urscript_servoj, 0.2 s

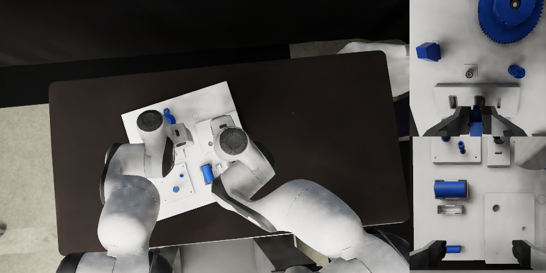R joints -7 21 27 -134 -20 152 -21, 475 -56 100, 0 0 -100, 98 21 0, 76. L joints -12 29 0 -126 -7 140 27, 484 144 44, -26 -3 -97, 21 -98 -3, 12. Camera 402 23 1285, 10 -1 -99, -10 -99 0
servoj([-0.1218, 0.3728, 0.4751, -2.3404, -0.3550, 2.6465, -0.3601]) # right
rq_move(6) # right
servoj([-0.2061, 0.5034, 0.0060, -2.2007, -0.1254, 2.4478, 0.4794]) # left
rq_move(217) # left

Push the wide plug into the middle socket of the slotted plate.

rq_move(0) # right
servoj([-0.2112, 0.5135, 0.0076, -2.1945, -0.1238, 2.4545, 0.4711]) # left
rq_move(237) # left
